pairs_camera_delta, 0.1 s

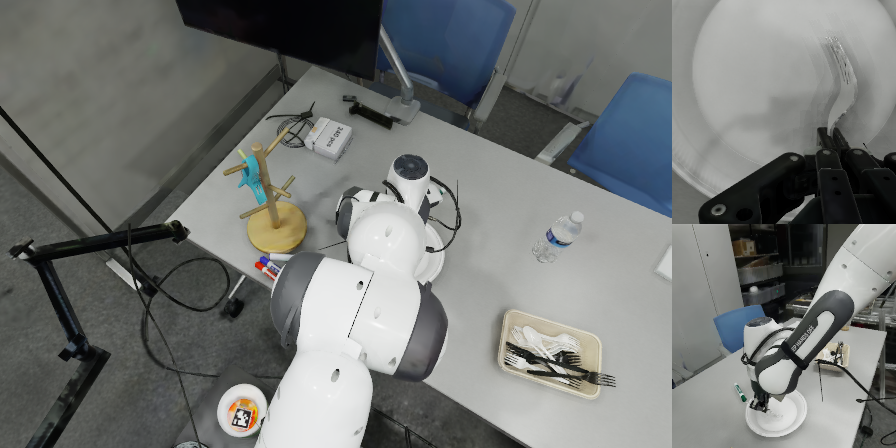R 164 30 1181, 5 42 91, -93 -31 19, 5. Camera 1068, 0 -50 -87

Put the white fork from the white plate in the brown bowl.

position x=+19 y=-14 z=-69 rotation rx=+0.0 ry=+3.7 rz=+9.3 grip=-4
